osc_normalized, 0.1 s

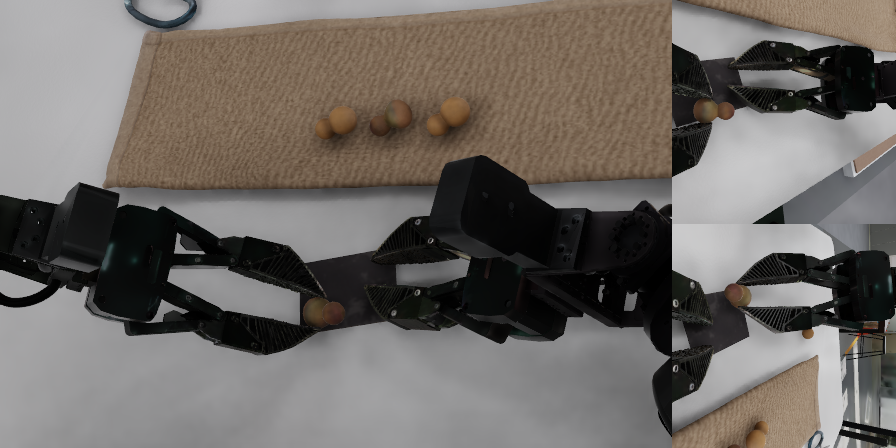R 396 89 10, 13 90 -41, 99 -14 0, 20. L 361 139 26, 0 -71 -71, -99 9 -9, 23. Camera 149 -211 710, 35 41 -84, 14 -91 -39

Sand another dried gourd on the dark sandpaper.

[0.000, 0.000, 0.000, 0.000, 0.000, 0.000, 0.60, 0.002, 0.002, 0.000, 0.101, -0.016, -0.051, 1.00]
